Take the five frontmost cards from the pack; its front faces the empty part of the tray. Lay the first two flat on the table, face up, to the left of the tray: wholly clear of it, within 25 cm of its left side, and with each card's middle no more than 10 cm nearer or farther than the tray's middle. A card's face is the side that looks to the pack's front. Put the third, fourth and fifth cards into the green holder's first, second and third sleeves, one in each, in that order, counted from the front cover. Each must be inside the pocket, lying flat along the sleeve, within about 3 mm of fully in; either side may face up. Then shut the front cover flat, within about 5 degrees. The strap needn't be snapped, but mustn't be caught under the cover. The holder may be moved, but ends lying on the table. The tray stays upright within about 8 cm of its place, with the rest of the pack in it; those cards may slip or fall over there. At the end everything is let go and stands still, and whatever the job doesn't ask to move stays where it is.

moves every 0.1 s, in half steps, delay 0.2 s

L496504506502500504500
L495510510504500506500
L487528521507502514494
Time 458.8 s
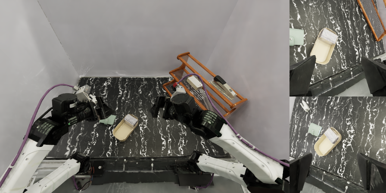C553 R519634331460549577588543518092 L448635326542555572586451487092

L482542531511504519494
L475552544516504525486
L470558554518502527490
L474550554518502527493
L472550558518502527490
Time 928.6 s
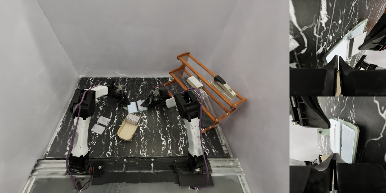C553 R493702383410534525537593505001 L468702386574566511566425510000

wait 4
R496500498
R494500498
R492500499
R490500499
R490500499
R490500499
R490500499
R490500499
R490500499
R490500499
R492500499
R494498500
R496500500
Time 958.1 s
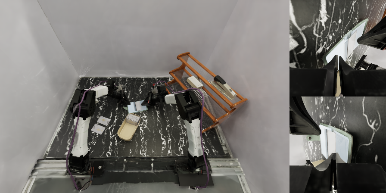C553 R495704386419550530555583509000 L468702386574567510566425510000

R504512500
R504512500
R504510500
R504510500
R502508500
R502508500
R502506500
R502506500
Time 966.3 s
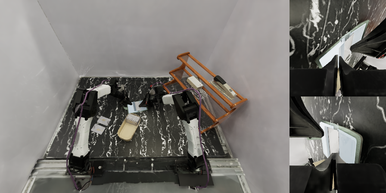C553 R491705384418551525554584505000 L471702385570571507570430514000

R527474516510500501500 L527476514507500491500
R523474514510500501500 L527476514509500491500
R519472513510500501500 L527476514509500491500
R517472513510500501500 L523476514507500491500
R517472513510500501500 L515478511505500492500
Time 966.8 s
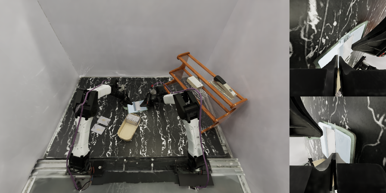C553 R493705384418551525554584505000 L472702386571570508569429513000

R517472513510500501500 L507478508503500492500
R517472513508500501500 L502480506502500494500
R515474511508500501500 L500480504502502494500
R509476509506500502500 L500480504502502494500
R498478504506500504500 L500480504502502494500
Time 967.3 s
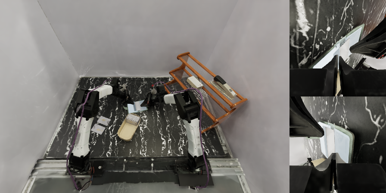C553 R494705385418551526555584506000 L475702387571570510569428511000

R490478501504498504500 L502480502
R486480499504498504500 L504482502
R486480501504498506500 L502484500
R486482501504498506500 L502488500
R490482503504498506500 L500492498
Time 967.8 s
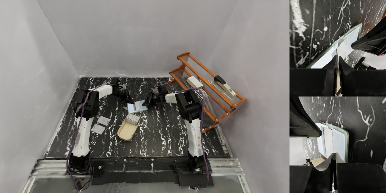C553 R497704386420553528556582506000 L475700387573568510567427511000

R490482505504498506500 L500496498
R490482505504498506500 L500496498
R492484505
R492486503
R492490501
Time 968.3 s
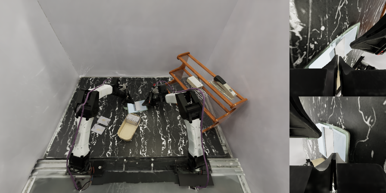C553 R497704386419552529556583507000 L475700387573568509567426511000

R494494498
R496496498
R496496498
R496498500
hold
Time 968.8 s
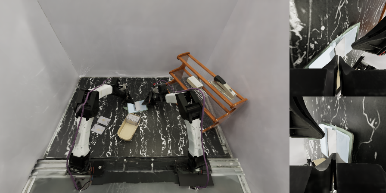C553 R496702387418550529554583508000 L475700387573568509567426511000

hold
L494498504
L492500507502498500500
L492502505
L490502505
L490506505
R502504500 L490508503
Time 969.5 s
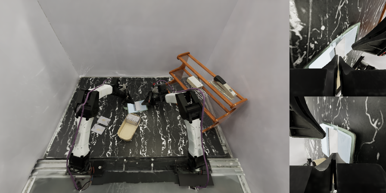C553 R496702387418550528554584509000 L475700387573568509567426511000

R502504498 L490510503
R502504498 L490514503
R502504498 L490516501
R502504498 L488518501
R502504498 L488518499
R502504498 L488514501
R502504498 L488514503
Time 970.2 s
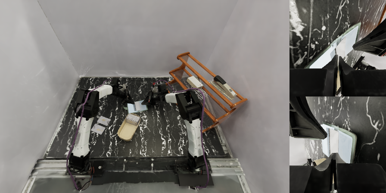C553 R496701387418550529554584509000 L475700386573568509567426511000

R502504498 L488512503
R502504498 L488512503
R502504498 L490512501
R502504498 L494508500
R502504498 L498504500
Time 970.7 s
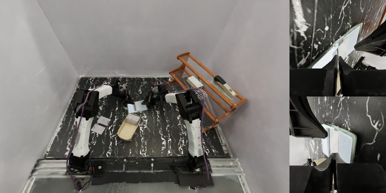C553 R496701387418550529554584509000 L474701386573567509567426511000

R502504498 L500504500
R502504498 L498504500
R502504498 L498504500
R502504498 L498504500
L498504500
L498504500
L498504500
L500504500
L498504500
R496506496 L498504500
R492510495
R492512495498500500500
R490518495
R492520495
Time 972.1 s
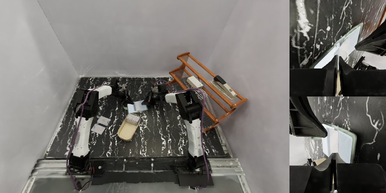C553 R495702387418550528554584509000 L474701387574567510566426510000

R492520497
R492524497
R492526497
R494528496
R494530494
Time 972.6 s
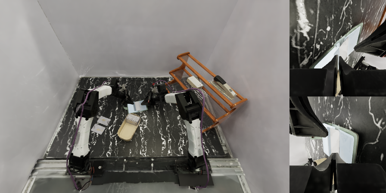C553 R495702386418550528554584508000 L474701387574567510566426510000

R492530497
R492532497
R490532497
R490534497
R488536497
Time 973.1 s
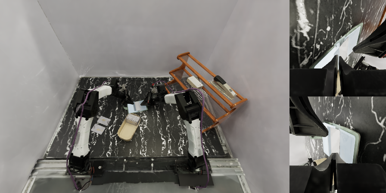C553 R494702385417549528553584509000 L474701387574567510566426510000

R488536497
R488534497
R488534497498502498500
R488532499
R488532499
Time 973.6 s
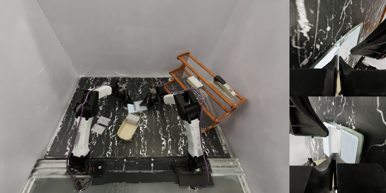C553 R492703384417549527553584509000 L474701387574567510566426510000

R488532499
R486528501
R490528501
R492528503
R496528504
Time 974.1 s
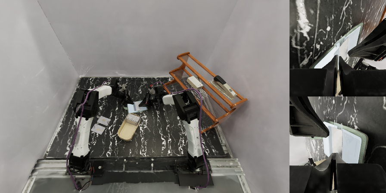C553 R490703384417549526553585508000 L474701387574567510566426510000

R498528504
R498528504
R498528504
R498526502
R498518500
R500516498
